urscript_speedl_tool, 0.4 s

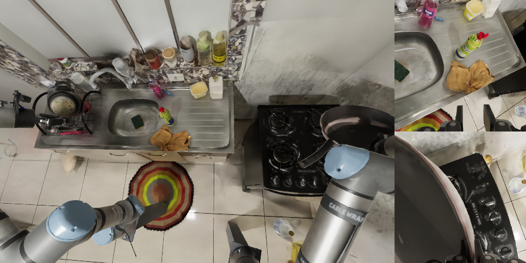R 515 666 95, 21 98 3, -34 10 -94, 10. L -639 679 275, 54 81 22, 81 -43 -41, 25. Camera 1118, -10 95 29, 99 10 0

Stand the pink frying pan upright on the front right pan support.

speedl(in_tool([0.013, -0.070, 0.184, 0.15, -0.13, 0.07]), a=5) # right
rq_move(254) # right
speedl(in_tool([0.000, 0.000, 0.000, 0.00, 0.00, 0.00]), a=5) # left
rq_move(181) # left
